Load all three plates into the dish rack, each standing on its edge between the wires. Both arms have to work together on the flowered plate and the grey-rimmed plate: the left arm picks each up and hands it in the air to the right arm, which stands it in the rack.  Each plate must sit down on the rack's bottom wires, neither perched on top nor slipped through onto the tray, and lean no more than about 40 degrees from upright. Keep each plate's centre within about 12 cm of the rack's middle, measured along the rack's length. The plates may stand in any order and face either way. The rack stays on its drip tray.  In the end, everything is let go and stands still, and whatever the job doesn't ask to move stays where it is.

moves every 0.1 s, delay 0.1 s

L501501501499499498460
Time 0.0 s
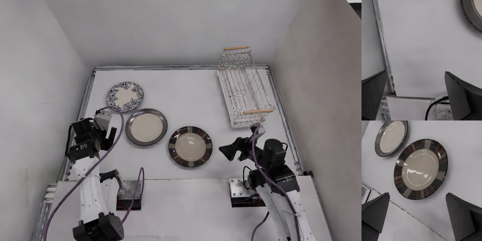C561 R549697331438536570575552540087 L408700340482575564594533487087

L501502501499499495460
L503504503497498489461
L506505505496497483487
L510504508496496478492
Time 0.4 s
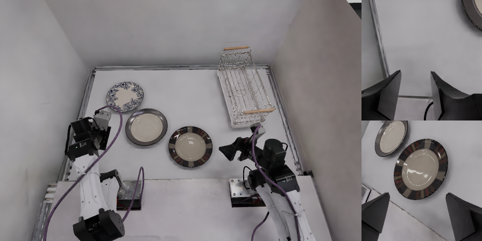C561 R549697331438536570575552540087 L408703339484578560595528488040

L513500511497496475500
L514496513499496474500
L515496513499496473500
L516496512499496472500
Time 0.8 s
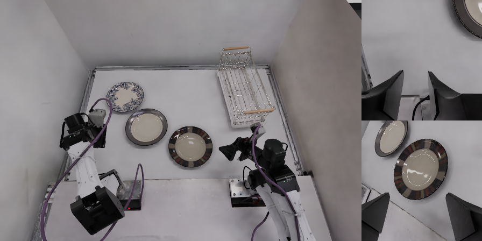C561 R549697331438536570575552540087 L408707340498585552600506494036

L517497512499496471500
L517495512499496471500
L517495513499496471500
L517495513499496471500
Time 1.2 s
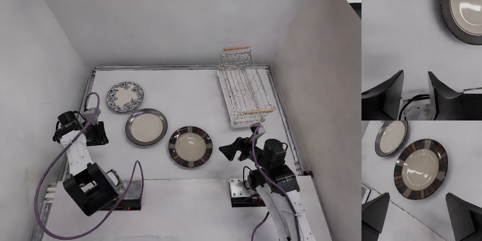C561 R549697331438536570575552540087 L411711342517587547598480501036

L517495512499495471500
L516494512498495471500
L516493512498494471500
L516492513498494471500
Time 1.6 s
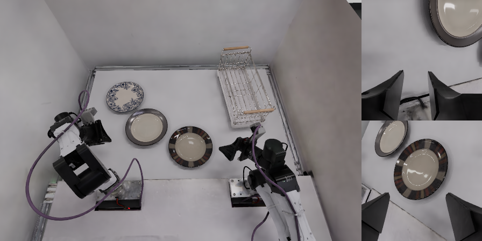C561 R549697331438536570575552540087 L413714344536583543590457509036

L516492513498494471500
L515492513498494470500
L515492513498493470500
L514491513498493470500
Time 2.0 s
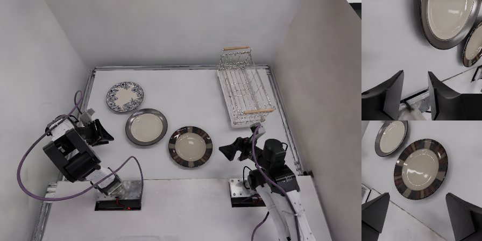C561 R549697331438536570575552540087 L415717346553575541576437518036

L514490513498492470500
L513494514498493472500
L513498513498493474500
L512501512500494480500
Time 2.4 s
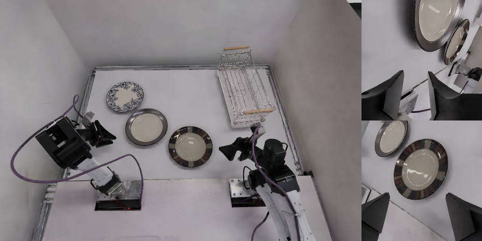C561 R549697331438536570575552540087 L418721348567563540557422526036

L509501512502495486500
L507501512504496491500
L507502509504497492500
L508502506502497492500
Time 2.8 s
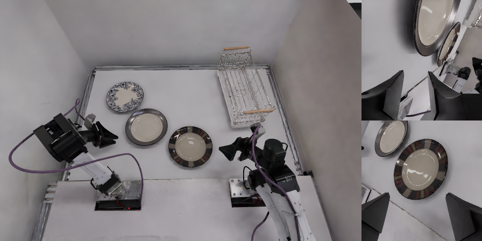C561 R549697331438536570575552540087 L419725350571557541549418529036

L508499505502497493500
L508498505502498493500
L509498505502498494500
L509500505502498493500
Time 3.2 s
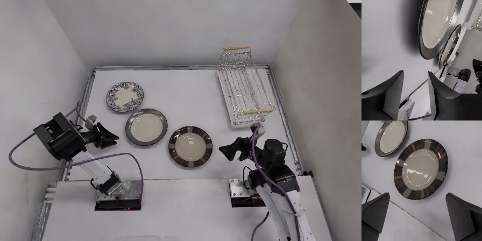C561 R549697331438536570575552540087 L419727351571556543548417529036

L510499504501499493500
L509496504501499493500
L509493504502499494500
L508491504502499494500
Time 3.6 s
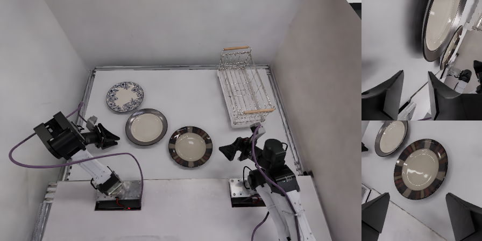C561 R549697331438536570575552540087 L420730351571556543548417529036

L509491503502499494500
L509490503501499493500
L508491502501499494500
L506493501500499495500
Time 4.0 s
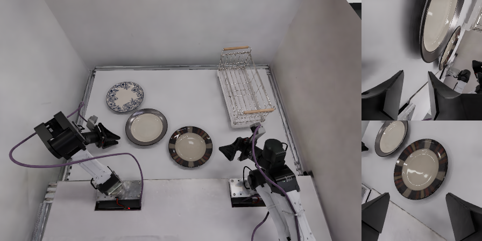C561 R549697331438536570575552540087 L421729352572554544546416528036

L504495499500499497500
L503497498
L502498498
hold
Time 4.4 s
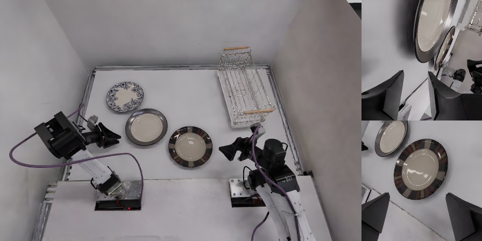C561 R549697331438536570575552540087 L422728352573551545543414528036

hold
hold
hold
hold
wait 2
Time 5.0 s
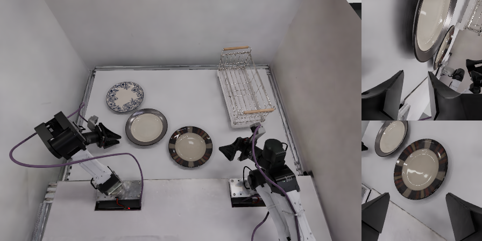C561 R549697331438536570575552540087 L422728352574551545542414529036

hold
hold
hold
hold
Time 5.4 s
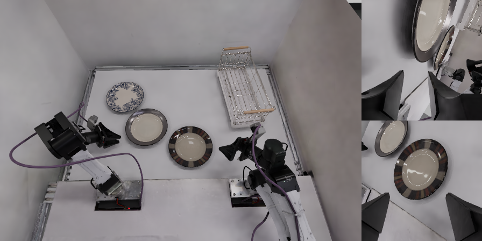C561 R549697331438536570575552540087 L422727352573551545543414528036

L502504502
L504506503
L511512508
L515518512
L518520517
L516519520
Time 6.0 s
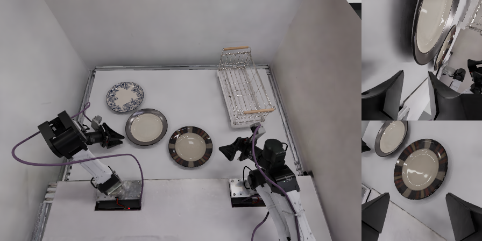C561 R549697331438536570575552540087 L427730352574552542543415529036

L508514519503497501500
L507510519503497500500
L508508518503497499500
L509507515502498499500
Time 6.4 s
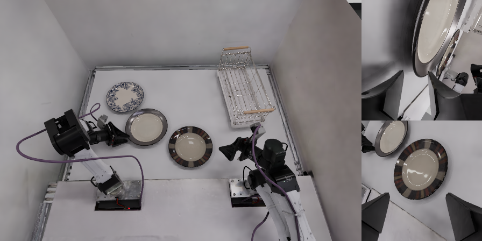C561 R549697331438536570575552540087 L431734356573553542544415529036

L510506513
L507504512502498499500
L506504512502498499500
L506503511503499499500
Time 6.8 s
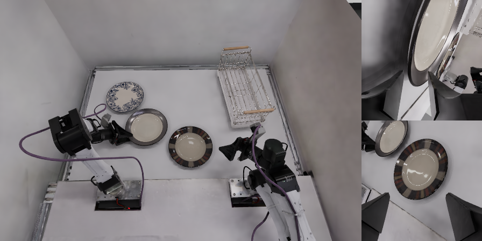C561 R549697331438536570575552540087 L435735358573553542544415530036

L504502510503499499500
L505503509503499499500
L505503509
L504502508
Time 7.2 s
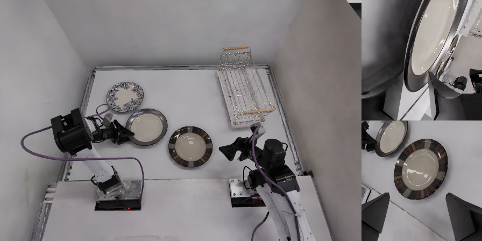C561 R549697331438536570575552540087 L437736360573553542543415531036

L502501507
L500501506
L499501505
L499501504
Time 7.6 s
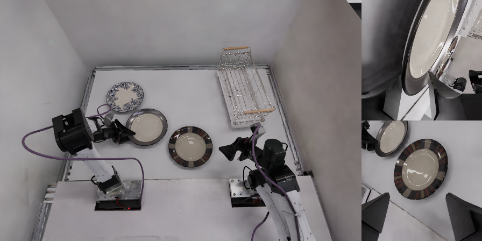C561 R549697331438536570575552540087 L437736361573553543543415531036

L500501504
L500501503
L500502502
L500502500
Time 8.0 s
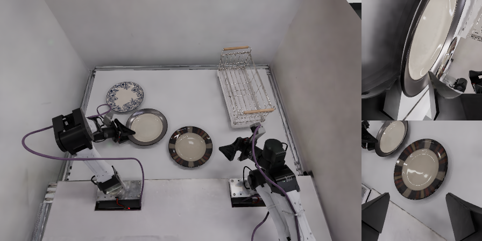C561 R549697331438536570575552540087 L437736362573552544543415529036

L501502499
L501502498
L500502499
hold
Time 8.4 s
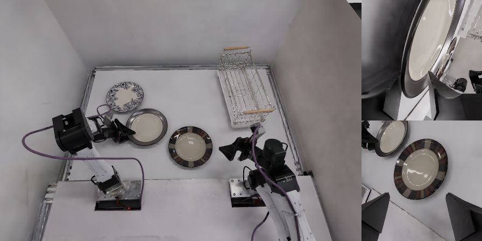C561 R549697331438536570575552540087 L437736362573551544543414529036

hold
hold
hold
hold
R498498506499500501460 L500499500500500501464
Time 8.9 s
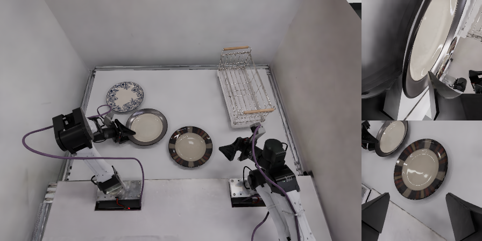C561 R549697331438536570575552540087 L437736362574551544542414529036

R496496513498501502460 L500499500500500501464
R492492526496501505465 L500495501500500500478
R488486538495501508492 L501491501500500500494
R487481539498502509495 L501489501500500500494
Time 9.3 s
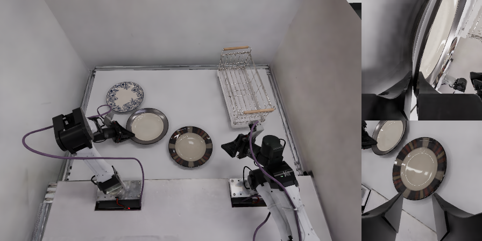C561 R548699334439541568576554536043 L437737361573552544543414529007

R485473542500501511500 L501481502501500501494
R483464543504501512500 L502472503
R481457549504501513500 L503465504
R485458539506501511500 L503468505
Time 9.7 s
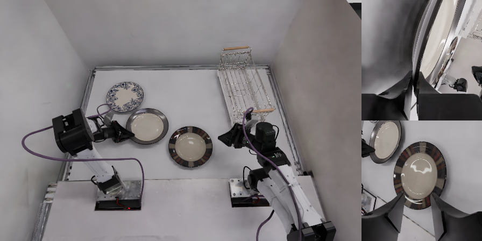C561 R546700344439546564574562526040 L437735361572554543544416531007

R485457540506501512500 L505464507502500498494
R485458541506501512500 L507460510503500497494
R483456548504501513500 L508453512503500497494
R486463539504501511500 L506458513505500497494
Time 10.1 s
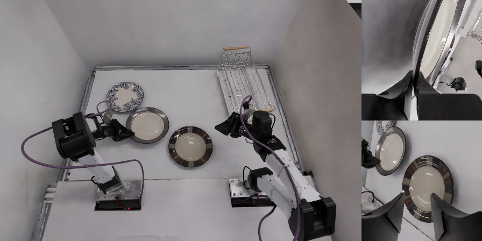C561 R542696355437544564570568522040 L439729360572555542545417532007

R487465538503501511500 L510458515505499497494
R487462538503501511500 L516459516504499497494
R484457547503501512500 L522454518504499497494
R487462538504501510500 L517459517505499497494
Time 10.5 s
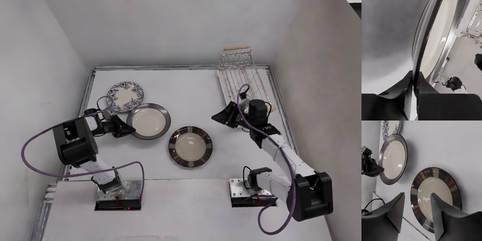C561 R538693365436544563566574516040 L442722362572556542545417533007

R487468536501501510500 L518457521506497497494
R487464537501501511500 L521457525506496497494
R484461547500502512500 L528453529507496498494
R488468536502501510500 L521457527509498498494
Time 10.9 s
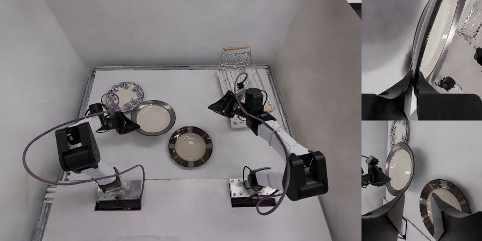C561 R535689376434543562561578511040 L449716364572556541544418536007

R489470532501501510500 L520454531510497498494
R489469532501501510500 L520452534510495498494
R487465540500501510500 L526448536511495499494
R489468535501501509500 L532442536513497498494
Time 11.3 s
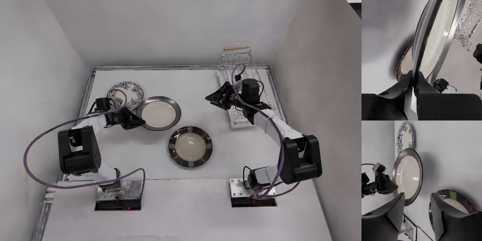C561 R532686386433542562556583505040 L456711368572557540543419540007

R491472526501501508500 L532439538514496498494
R494476518501500507500 L529440539514495498494
R495477514502500506500 L520447534514495498494
R496478510503499505500 L517449532515495498494
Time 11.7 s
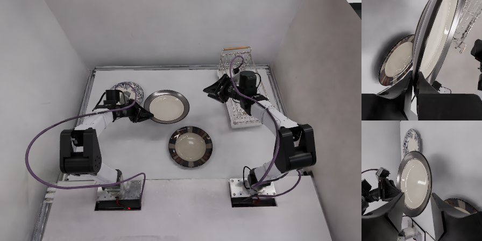C561 R529683393432540562552585502040 L466703373571558540543419541007

R498480506504499504500 L515452530515495498494
R498480506504499503500 L516451530515496498494
R498480506504499503500 L517450529516497497494
R498480506505499503500 L514452528516498497494
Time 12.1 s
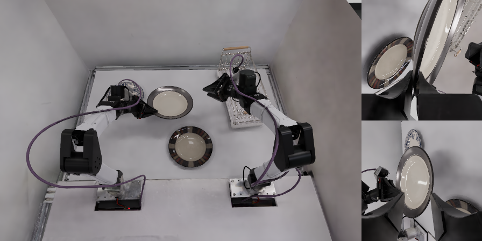C561 R529683394432540561551586501040 L471699376569559542542420543007

R499483505504500502500 L511456526515498497494
R499490503 L509459525515498498494
R500495501 L509460524514498498494
R500497501 L510462523514498498494
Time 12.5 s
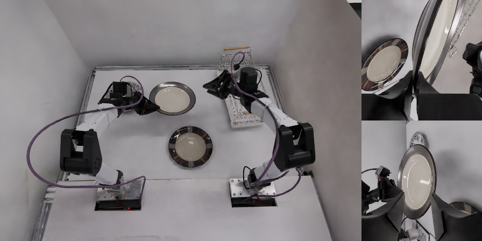C561 R528679395431537562549587503040 L473695378569558543542419541007

R500497500 L510463523514498497494
R500498500 L509464522514498497494
L507464522514499497494
L505464523515499497494
